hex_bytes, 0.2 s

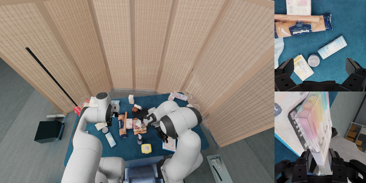R 266 1086 288, 39 53 -75, 48 -82 -32, 30. L -213 850 388, 0 100 -3, 5 -3 -100, 85. Camera 1166, 0 77 63, 100 0 0

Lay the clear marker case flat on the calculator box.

8317706F5889829806A43800800800800800800004
